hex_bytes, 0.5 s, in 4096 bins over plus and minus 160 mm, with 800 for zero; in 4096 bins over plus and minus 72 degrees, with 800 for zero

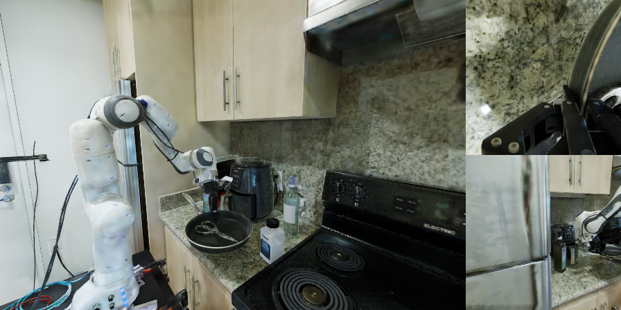R -90 421 847, 16 87 -47, 24 -49 -83, 9. Camera 549, 0 15 99, 100 1 0

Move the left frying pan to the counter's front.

805644AC88058037F5FFF
